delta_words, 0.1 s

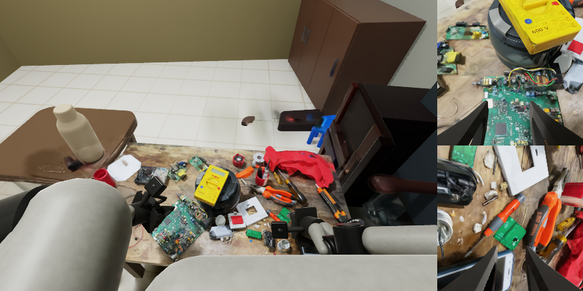R 222 662 304, -23 80 56, -4 -58 81, 27. L -162 600 330, 53 62 58, 70 7 -71, 40. Base. Camera 746, -1 72 69, 100 1 0

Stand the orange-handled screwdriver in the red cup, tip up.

R right 2 down 1 near 1 tipnear 5 cw 18 tipleft 12 open 1 L right 0 tipaway 0 open 1 B500500500
